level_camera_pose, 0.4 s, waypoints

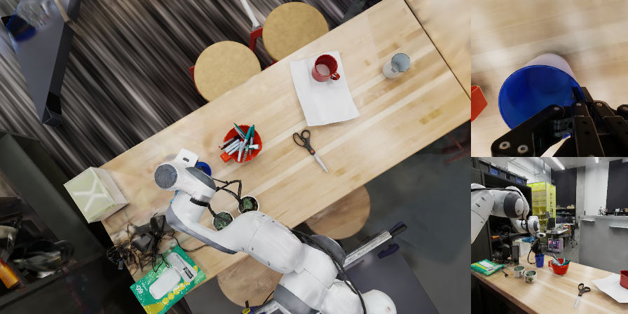R -161 1363 49, 10 99 3, -95 10 -31, 4. Camera 1439, 0 100 9, 100 0 0
R460841262510599503405510469004

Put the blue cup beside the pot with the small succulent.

R467834261510599503405510472000
